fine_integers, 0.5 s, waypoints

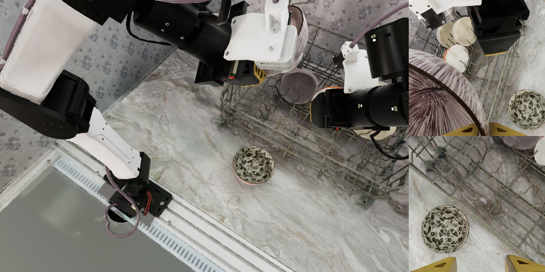R 254 -27 314, 42 38 -83, 62 -79 -5, 32. L 161 94 429, 52 -56 -65, -85 -29 -44, 5. Camera -127 9 706, 45 28 -85, 54 -84 1
25418,-2739,31439,-26474,-8922,-7899,3185,16117,9420,42896,20982,-18163,12803,466

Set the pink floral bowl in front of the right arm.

18668,4667,17841,-26571,-17470,-3335,3676,20184,22064,39708,27130,-8908,13767,0
